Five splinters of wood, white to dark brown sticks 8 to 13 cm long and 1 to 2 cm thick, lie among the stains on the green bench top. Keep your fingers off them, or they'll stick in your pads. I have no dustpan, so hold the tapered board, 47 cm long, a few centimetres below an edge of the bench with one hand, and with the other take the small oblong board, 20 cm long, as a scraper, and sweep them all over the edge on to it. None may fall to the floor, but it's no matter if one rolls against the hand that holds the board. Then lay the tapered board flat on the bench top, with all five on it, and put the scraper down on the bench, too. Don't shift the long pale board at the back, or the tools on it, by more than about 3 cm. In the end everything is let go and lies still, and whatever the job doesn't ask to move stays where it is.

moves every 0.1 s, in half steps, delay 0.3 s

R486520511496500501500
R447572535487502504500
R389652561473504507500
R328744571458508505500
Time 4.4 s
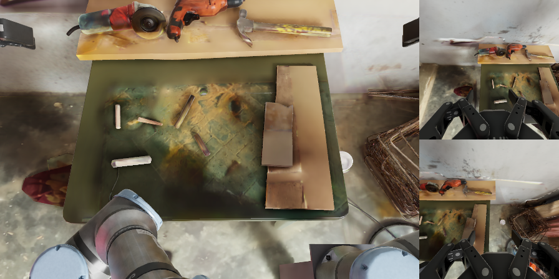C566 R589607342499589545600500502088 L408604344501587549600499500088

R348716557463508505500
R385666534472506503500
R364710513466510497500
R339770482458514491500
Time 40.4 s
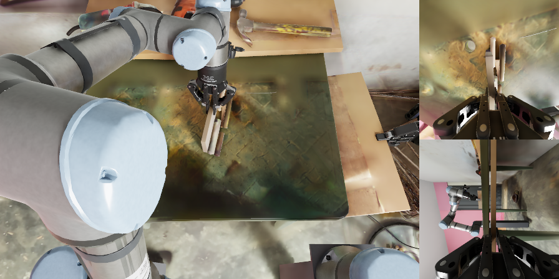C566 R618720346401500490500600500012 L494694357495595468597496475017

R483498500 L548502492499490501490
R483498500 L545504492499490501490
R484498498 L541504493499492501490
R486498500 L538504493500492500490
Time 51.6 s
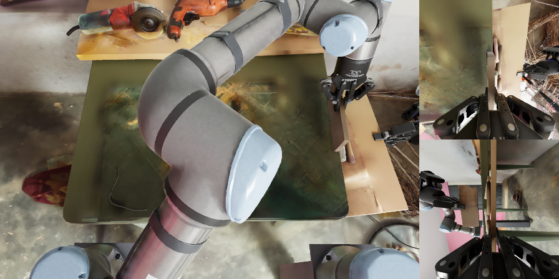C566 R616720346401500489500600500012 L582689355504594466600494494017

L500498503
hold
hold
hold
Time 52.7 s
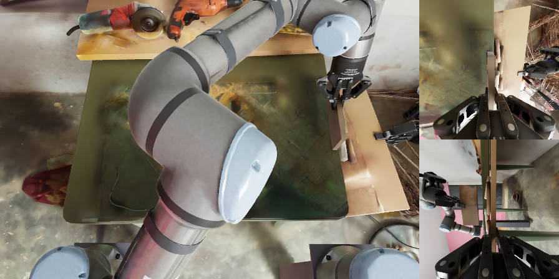C566 R618720346401499489499600500012 L579688356508594467599489494017

R525484497 L453502495500500483490
R517476497 L452504494500500483490
R511472497 L452504494499500482490
R507468499 L452506494500498480490
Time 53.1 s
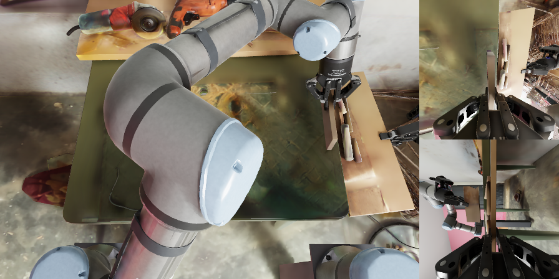C566 R622719346401496489496600500012 L574688356515593467598482494017

R504466499 L452506494500498480490
R503464500 L452508494502498482490
R501464499 L452508494500498483490
R501464499 L452508494500498483490
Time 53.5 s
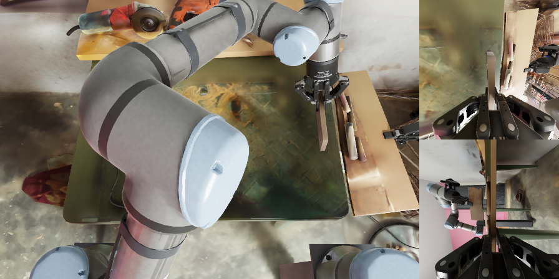C566 R623717346401495489495600499012 L569688355521592467597475494017

R501464499500500503490 L453508493500498483490
R499464499 L453508493500498483490
R499464499 L453508493502498482490
R496464499 L453508493502498482490
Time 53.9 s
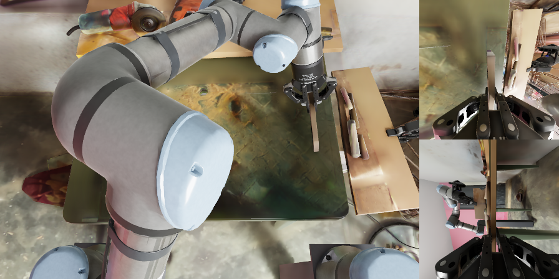C566 R623713346401495489495600499012 L563689355528590468595468494017

R490468499 L453508493502498482490
R483472500 L452508491499498482490
R476480498500502500490 L452510491499498482490
R470486498 L452510491499498482490
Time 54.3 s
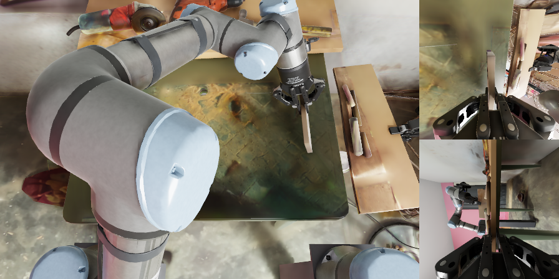C566 R623708346401494489494600499012 L557690354536588469592460495017

R467492498 L452510491500498483490
R466494500501504499490 L453508493500498483490
R466498500 L453508493502498482490
R465498498 L453508493502498482490
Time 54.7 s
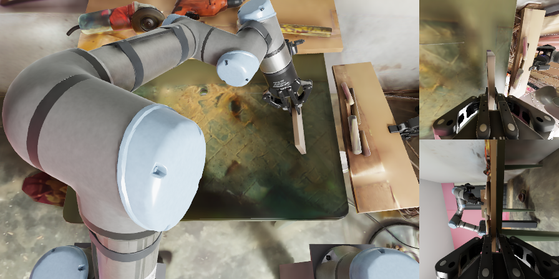C566 R620706345401494490494600499012 L551691353543585469588453496017

R465500498 L453508493502498482490
R465500498500504500490 L453508493502498482490
R465500498 L453508493499498482490
R465500498 L453508493499498482490
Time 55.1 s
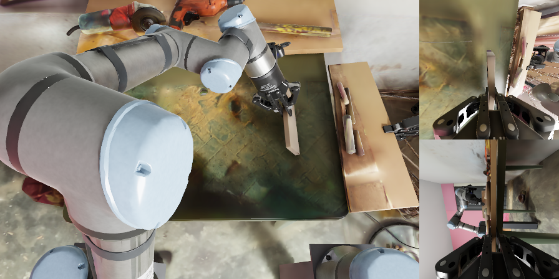C566 R616706345401495491495600500012 L546692353550581470585447496017

R465500498499504499490 L453508493499498482490
R466500500 L453508493500498483490
R466500500 L453508493502498482490
R463500500501504499490 L453508493502498482490
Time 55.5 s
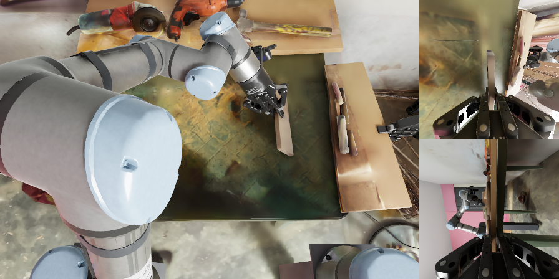C566 R611706345400495492495600500012 L540693352556577470580441497017

R463500500 L453508493502498482490
R465500498 L453508493500498483490
R465500498501504499490 L453508493500498483490
R465502498 L453508493499498482490
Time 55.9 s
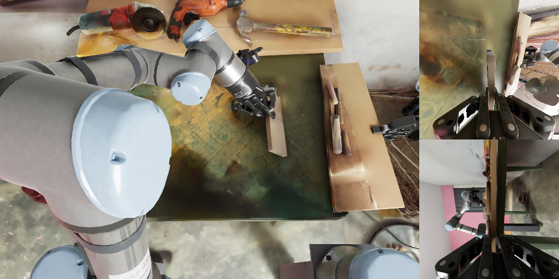C566 R608706345400495494495600499012 L535693352561573471576435497017

R465502498 L452508491500498480490
R465502498 L453508493500498480490
R465500498499502499490 L452508491500498480490
R465500498 L453508493500498483490
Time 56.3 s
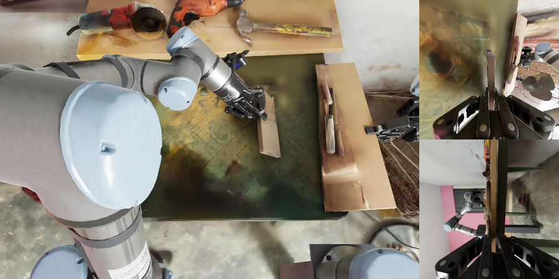C566 R603706345400496495496600500012 L529694351567568472571429498017

R466500500499504499490 L453508493500498483490
R466500500 L455508491500498483490
R475500500 L465506493500498486490
R475500500 L468506493499498487490
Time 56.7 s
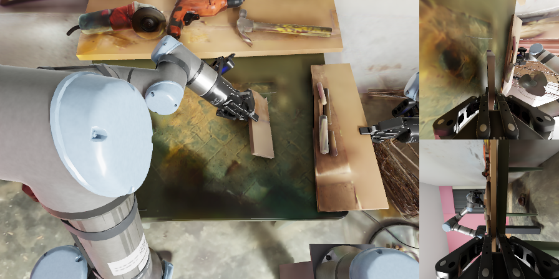C566 R599706345400496496496600500012 L524695350572563472566424498017

R475500500 L470508493500498489490
R475500500501502499490 L470508493500500489490
R475500500 L472508494500500489490
R476500498 L472508494500500489490
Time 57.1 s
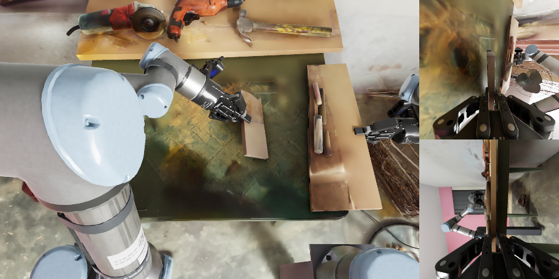C566 R596706345400496497496600500012 L519696350577558473560420498017

R477500500500502500490 L475508494499500490490
R480500500 L477508494497498491490
R483500500 L482510496499498493490
R483502500500502500490 L486510494
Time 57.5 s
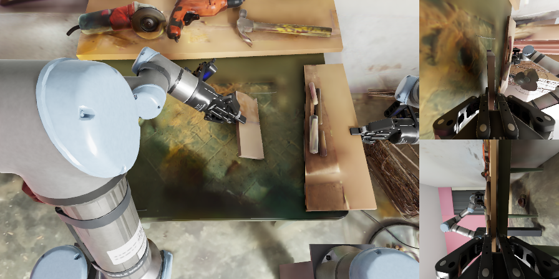C566 R593706344400497498497600500012 L515696350579555473557418498017

R483502500 L487510496
R483502500 L490510496
R484500498 L490508496
R486500500501502499490 L493508496499500499490
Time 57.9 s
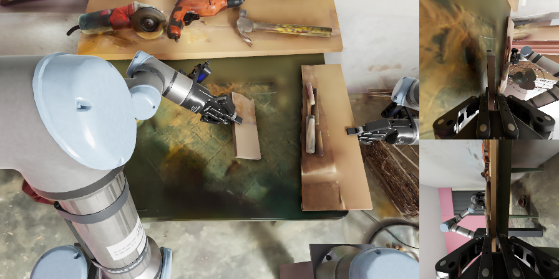C566 R591706344400497499497600500012 L513697349581553474554416498017

R489500500 L493508496
R492502500 L493508496
R493502499 L494508497499500499490
R494504500500500497490 L494510497
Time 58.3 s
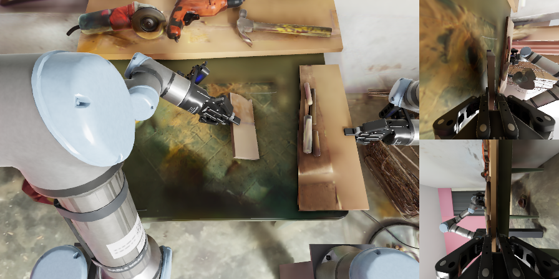C566 R589706344400497499497600500012 L512697349581552474554416498017

R494504500 L496510496497500497490
R496506501 L494510494
R497506500 L494508494
R497506500 L493508496
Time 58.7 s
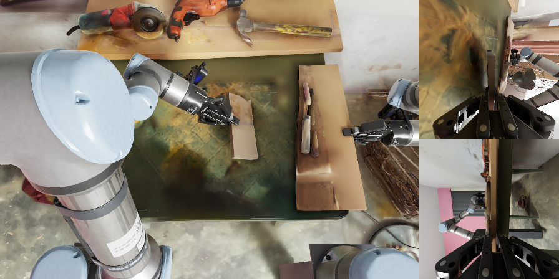C566 R588707344400498500498600500012 L511698350581552474554416498017

R497506500500500497490 L493508496500500497490
R497506500 L494508497
R497506500 L494510497
R497506500 L494510497
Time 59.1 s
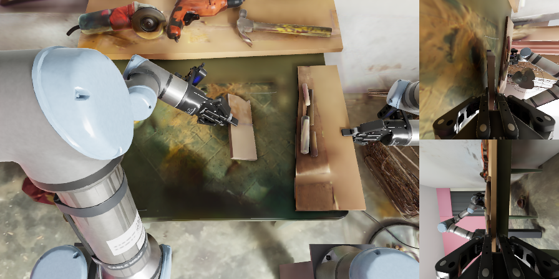C566 R588707344400498500498600500012 L511699349582551474553415498017

R497504500 L496508496
L496506496
L499506496
L499506496
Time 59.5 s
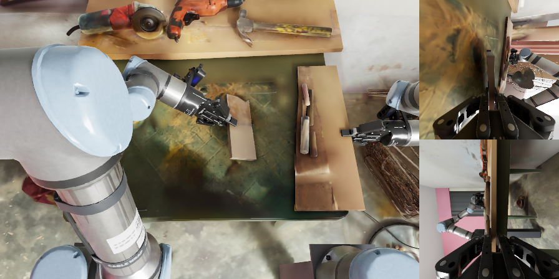C566 R587708344400499500499600500012 L510699349582551474552415498017

L499504496
L500504497
L500502497
hold
hold
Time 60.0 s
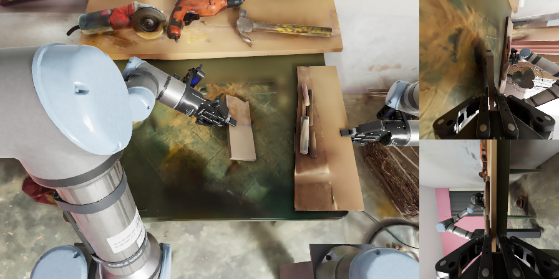C566 R587708344400499500499600500012 L510700349582551474552415498017

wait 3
R500500500499500499526 L500500500500500500528
R500500500499500499526 L500500500500500500528
R511498500499500499526 L500502500500500500528
R523496500500500500526 L500504500500500500528
R534494500501500499523 L496506499500500500527
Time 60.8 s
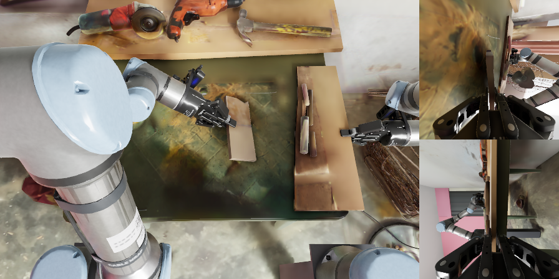C566 R587708344400500500500600500012 L510700349582550474552415498017

R541492502501500499506 L492508500500500500510
R542488500 L486508500
R544486499 L482508501
R533480499 L477506500
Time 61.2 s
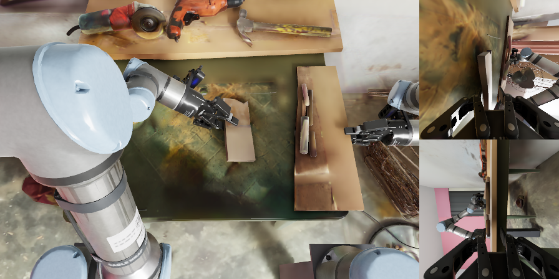C566 R590708344400500500500600500038 L509701349582550474552415499045

R524474499 L475504500
R503476500 L473502498
R486480500 L470500498
R473486501 L470498498
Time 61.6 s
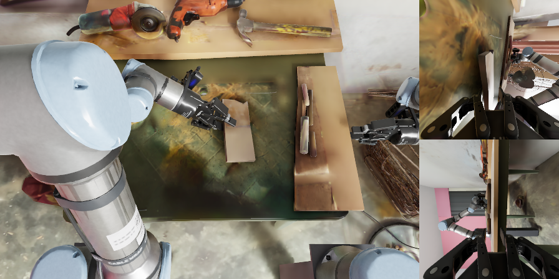C566 R594706344400500499500600500039 L507701349582550474552415499044

R463492500 L470496498
R459496501 L470492498
R459498501 L470490498
R469498500 L472480500
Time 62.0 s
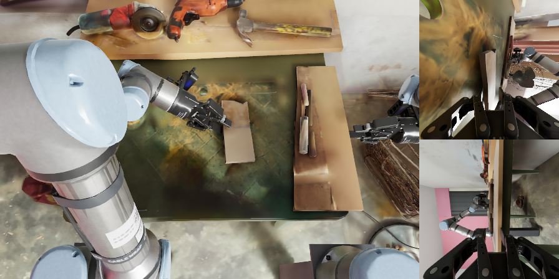C566 R593704344400500500500600500039 L504702348582550474552415499044

R480498500 L475474500
R497490500 L477464500
R508482500 L479458501
R520476500 L482454501
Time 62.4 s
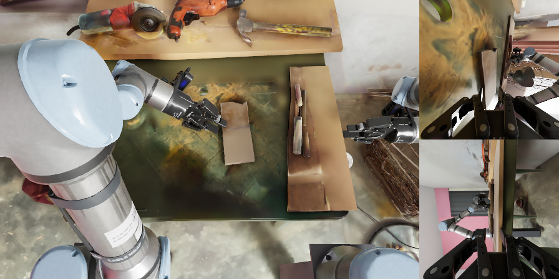C566 R588704344400500500500600500039 L501700348582550474552415499044

R525472500 L483454503
R525466500 L486452503
R524460502 L486452503
R523456500 L486452503
